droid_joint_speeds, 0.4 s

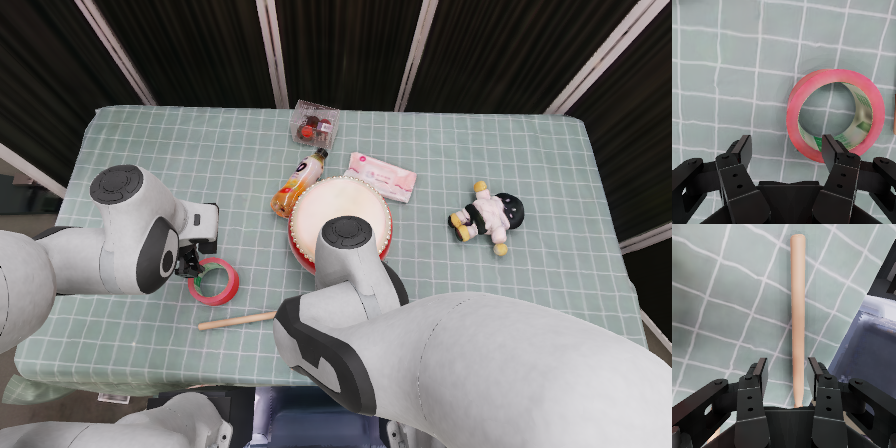R joints 37 -11 2 -169 22 143 45, 193 -57 73, -29 3 -96, -90 -35 26, 36. L joints -2 -7 1 -165 0 158 41, 352 241 83, 1 0 -100, -100 -5 -1, 62. Camera 116 -46 848, 37 -1 -93, -1 -100 1

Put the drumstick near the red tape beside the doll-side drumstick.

[0.12, 0.15, 0.26, 0.20, -0.14, 0.18, 0.63, 0.57, 0.11, -0.11, 0.14, 0.14, 0.06, -0.26, 0.21, 0.00]
